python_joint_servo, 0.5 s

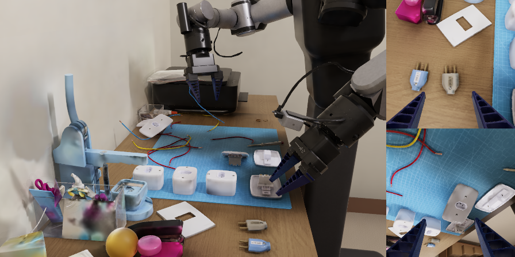R joints -72 -42 54 -89 -93 83 28, 343 -24 181, -17 29 -94, -86 -50 0, 61. L joints 73 49 9 -136 -20 14 19, 140 419 112, 70 13 -70, 17 -98 -1, 60. Camera 209 1135 481, 15 -93 -33, -99 -16 0
right.servo_j([-1.254, -0.739, 0.951, -1.551, -1.624, 1.455, 0.485])
right.gripper.move(0.061)
left.servo_j([1.282, 0.852, 0.154, -2.376, -0.344, 0.244, 0.337])
left.gripper.move(0.060)

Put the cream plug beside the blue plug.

finish()
